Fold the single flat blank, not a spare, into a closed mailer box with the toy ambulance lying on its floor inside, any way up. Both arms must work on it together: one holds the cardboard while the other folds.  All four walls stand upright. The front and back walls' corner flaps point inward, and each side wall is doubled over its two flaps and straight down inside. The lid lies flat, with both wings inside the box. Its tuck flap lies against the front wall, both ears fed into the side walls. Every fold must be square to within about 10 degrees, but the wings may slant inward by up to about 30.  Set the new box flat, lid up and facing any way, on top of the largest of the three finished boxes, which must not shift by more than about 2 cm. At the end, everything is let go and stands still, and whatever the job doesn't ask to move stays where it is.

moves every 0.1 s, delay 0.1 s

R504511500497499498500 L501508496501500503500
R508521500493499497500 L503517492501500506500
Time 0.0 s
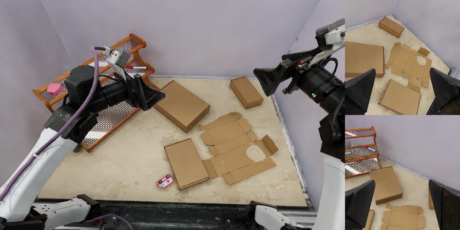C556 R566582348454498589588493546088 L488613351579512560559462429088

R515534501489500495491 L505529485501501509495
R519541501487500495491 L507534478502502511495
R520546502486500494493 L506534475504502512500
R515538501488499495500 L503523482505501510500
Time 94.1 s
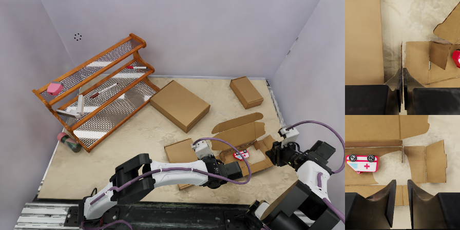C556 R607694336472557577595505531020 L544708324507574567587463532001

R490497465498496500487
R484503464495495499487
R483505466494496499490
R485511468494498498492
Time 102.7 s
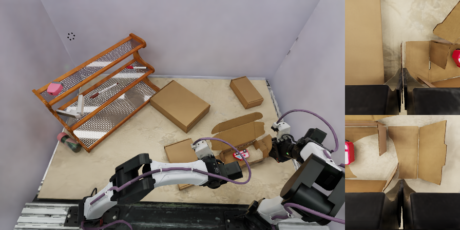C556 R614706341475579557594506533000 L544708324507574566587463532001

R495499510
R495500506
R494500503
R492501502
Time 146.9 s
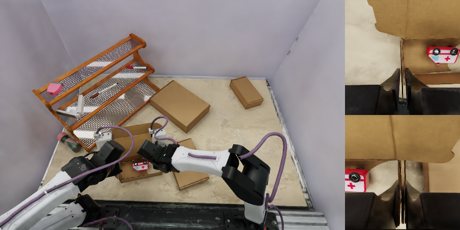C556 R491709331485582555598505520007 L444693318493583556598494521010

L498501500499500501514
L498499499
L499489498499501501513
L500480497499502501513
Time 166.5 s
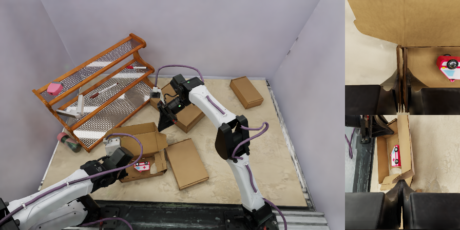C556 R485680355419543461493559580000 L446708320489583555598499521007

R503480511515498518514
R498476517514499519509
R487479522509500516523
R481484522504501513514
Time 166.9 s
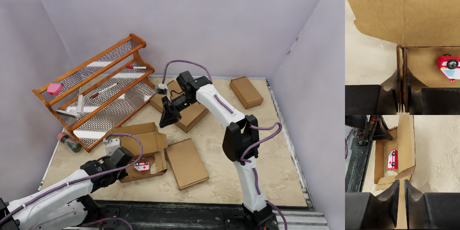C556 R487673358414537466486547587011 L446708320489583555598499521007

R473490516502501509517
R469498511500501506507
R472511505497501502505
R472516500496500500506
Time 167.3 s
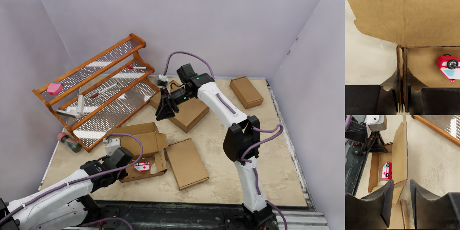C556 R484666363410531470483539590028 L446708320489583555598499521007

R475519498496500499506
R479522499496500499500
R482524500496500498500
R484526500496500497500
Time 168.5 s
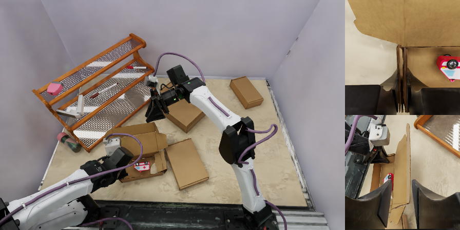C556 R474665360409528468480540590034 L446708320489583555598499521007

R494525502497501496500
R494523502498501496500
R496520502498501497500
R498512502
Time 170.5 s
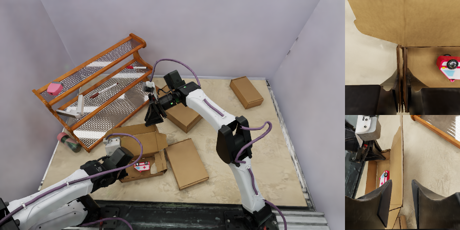C556 R472673360411532468484543589034 L446708320489583555598499521007

R491518491501497495500
R494517495500498495500
R497514497500499496500
R498511498500499497486
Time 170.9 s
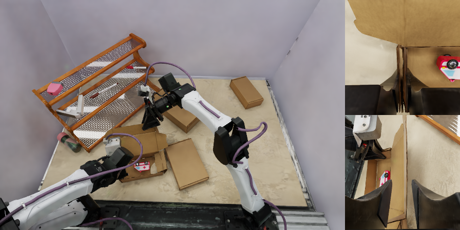C556 R469676357413535466483543589034 L446708320489583555598499521007

R498509498500499498486
R497509498500498498475
R497508498500498498484
R497508497500498499490
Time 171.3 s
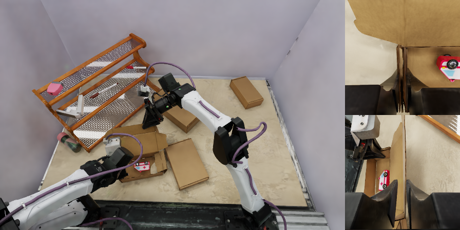C556 R469676358413536466483542589009 L446708320489583555598499521007

R498508497
R500507496
R500506496
R500506497
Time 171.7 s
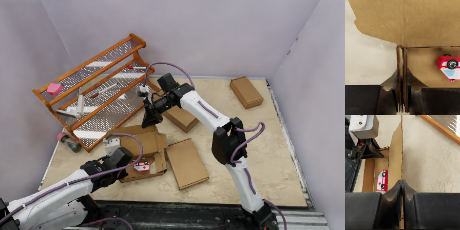C556 R469677358413537466482541589002 L446708320489583555598499521007

R500506497498500498496
R500505497
R501505497497500498500
R501504496497500498499
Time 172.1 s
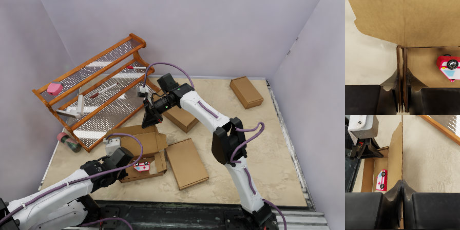C556 R468677358414537466482541590001 L446708320489583555598499520007

R501503495495500498499
R502501494493500497499
R502499493492500497499
R502496492490500497499
R503494490488500497499
R503492489487500496499 L501499502
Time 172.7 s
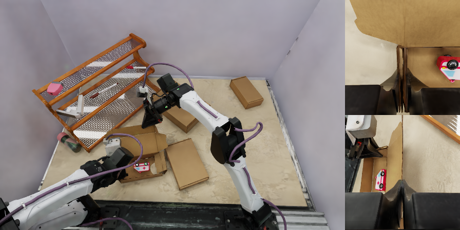C556 R468678358414537466483542589001 L446709319489583555598499520007

R503491487486500496499 L501499502
R504490486485500497499 L501499502
R504489485485500497499 L501499502
R504489485484499498499 L501499502
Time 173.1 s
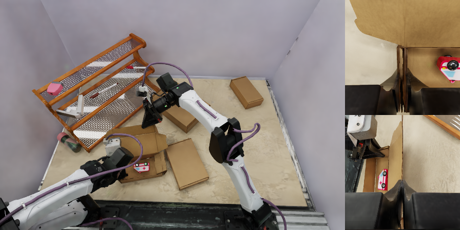C556 R468678358414538465484546588001 L446709319489583554598499520007

R503489485485499498499 L501499502
R503491487486499498499 L501499502
R503492487488499499499 L501499502
R502493488489499499499 L501499502
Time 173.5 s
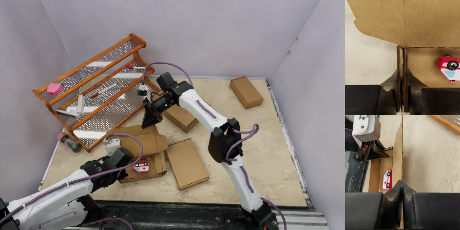C556 R469676357415537463485551585001 L446709319489583554598500520007

R502494489490499499499 L501499502
R502494489491499499499 L501499502
R502495490492499500499 L501499502
R501498493494499500499 L501499502
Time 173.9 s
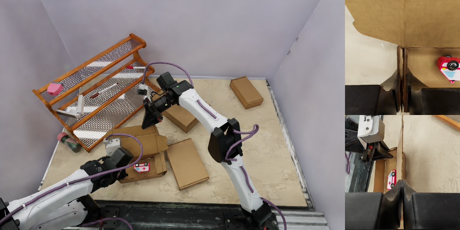C556 R469675356415536462486554583001 L446709319489583554598500520007

R500500495497499500499 L501499502
R499501497 L501499502
R499502499 L501500502
R498503500 L501499502
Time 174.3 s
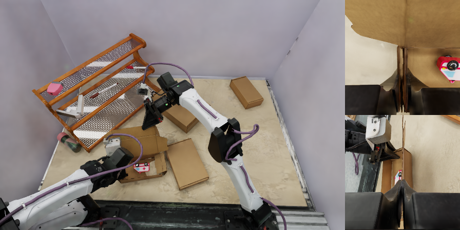C556 R470674354415533459486561578001 L446709319489583554598500520008

R498504502504499501499 L501499502
R498504502504500501499 L501499502
R498504502504500501499 L501499502
R498504502504500500499 L501499502
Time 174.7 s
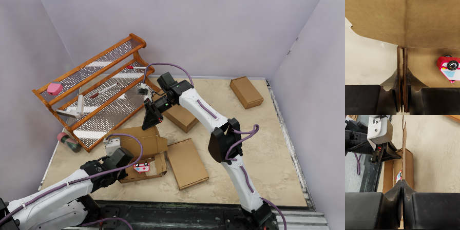C556 R470674354415532458485561578001 L446709319489583554598500520008

R498503501504500499499
R499503500503500499499 L501499502
R499503500503500499499
R499503500503500499514
R499503500503500499507
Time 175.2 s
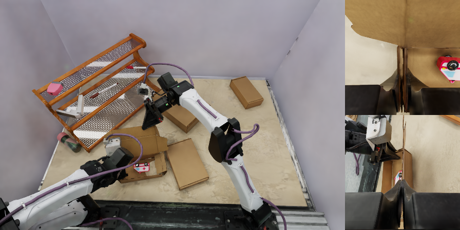C556 R470674354415531459485561578002 L446709319489583554598500520008

R499503500503500499506
R500497508505501501500 L495503494496501502494
R504493515505503502500 L494504491495501503494
R504493515504503502500 L495504491495502503494
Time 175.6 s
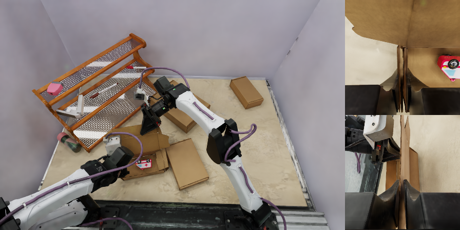C556 R468677350417534455484562577007 L447708322491581558597495522008

R503492513504502503500 L495504491496502503494
R502492512503502503514 L495504491496502503494
R502493510503502503514 L495505491495502503494
R502492510503502504511 L494506490495501503494
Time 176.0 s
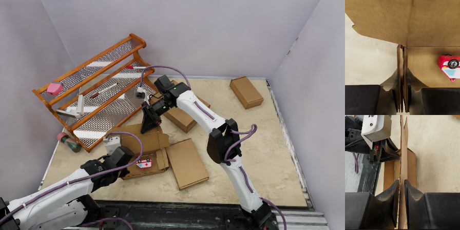C556 R468676351417534457484561578010 L448707322491581558598495522008

R499490507504501505500 L496504493497501502494
R501480506505502508500 L499503495
R504472505507502511500 L500503497
R508464505507503513500 L500502498
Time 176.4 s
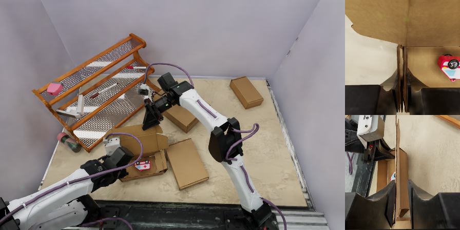C556 R470676356414533461485557581021 L446708321489582556598498522008

R510451507509504515500 L500502498
R511451502509504513500 L500502498
R512458496507504509500 L500502498
R522469488504507504505 L500502499
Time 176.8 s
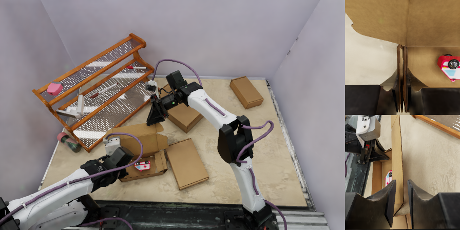C556 R475672361410531470489551585021 L446708320489582556598498522008

R531478485503511500505 L500502499
R534482486503512498500 L500502499
R536480491505515497500 L499502499
R537481493506517496500
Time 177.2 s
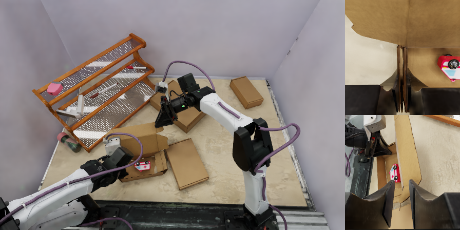C556 R485670357408533479498551586025 L446708320489583555598499521007

R534488491504516495500
R528493490503519494507
R521497490504522494507
R515506486503525492508
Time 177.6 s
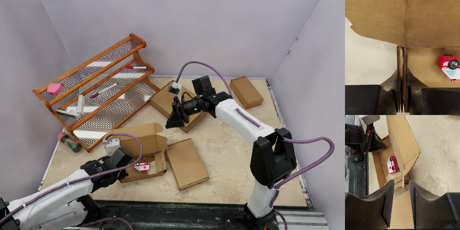C556 R496668355408539495516548586029 L446708320489583555598499521007

R510508486504527491500
R505507488505527492506
R502508487505527492505
R503510487505528492507
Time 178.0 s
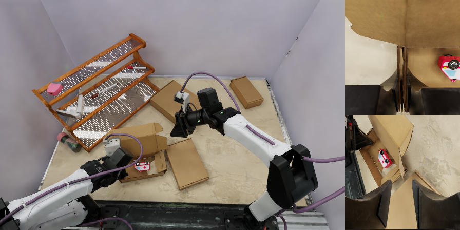C556 R502674349415550516540543581036 L446708320489583555598499521007

R505511489505529492500
R506510489505530492506
R508510490505530492500
R509510491506531492506
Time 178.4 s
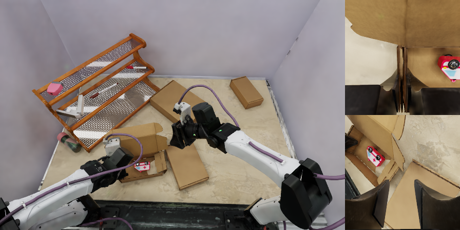C556 R504679343426559532560536571042 L446708320489583555598499521007

R510510491506531493500
R504512491506532493507
R497513492506532494505
R487515493506533493509
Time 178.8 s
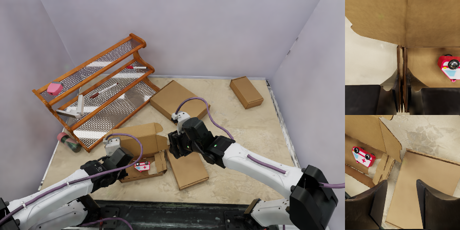C556 R505684337445566551580524555050 L446708320489583555598499521007

R482521493505532492506
R488517499504526494500
R488509501505524497506
R490502502506521499506
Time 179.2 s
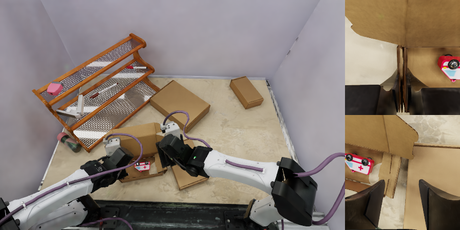C556 R499692332464570561592514538057 L446708320489583555598499521007

R485500500506519499500
R485503496505515499500
R491505496504512499500
R495503498503509499500
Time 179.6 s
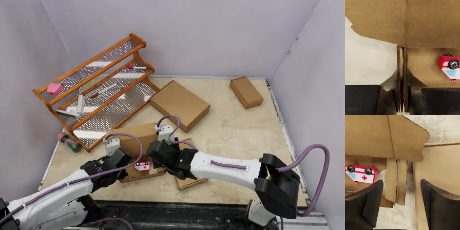C556 R494694332475569567596510526062 L446708320489583555598499521007

R496501499503507500500
R494500498503506500500
R493501497503505501500
R493501496504504501500
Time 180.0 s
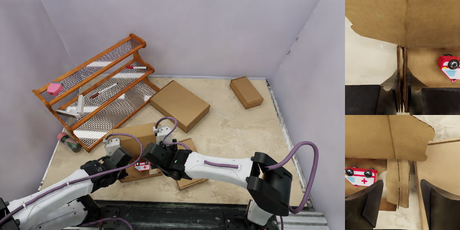C556 R493696332479570568597508522062 L446708320489583555598499521007

R494501497503503501500
R495500497503503501500
R496498498504502501500
R496496499504502502500
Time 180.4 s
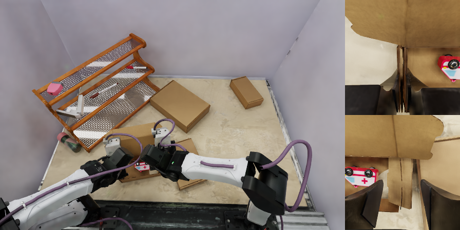C556 R492698331480571568597507521062 L446708320489583555598499521007

R496495499504502502500
R496495499504503502500
R496494499504503502500
R496495499503502502500
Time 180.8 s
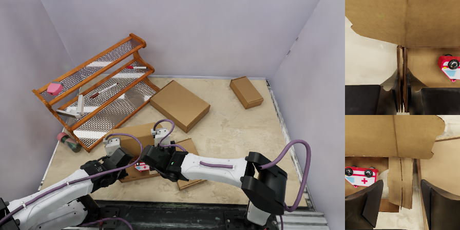C556 R492698331480570569598507521062 L446708320489583555598499521007

R497496501502502502500
R498496503
R498497502
R498498501
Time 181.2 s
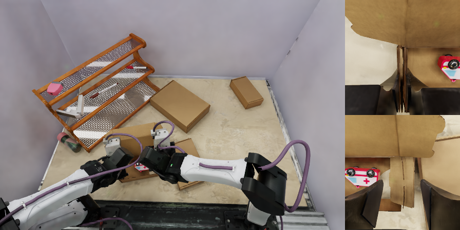C556 R491697330481569570598507520062 L446708320489583555598499521007

hold
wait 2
R499503500
R498506500500499501500
R498513499
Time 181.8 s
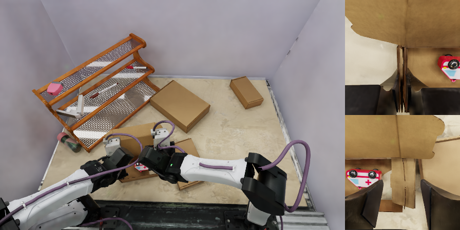C556 R491697331480568571598509519062 L446708320489583555598499521007

R499521498
R502526496
R506529494499500497500
R505525493499500496489
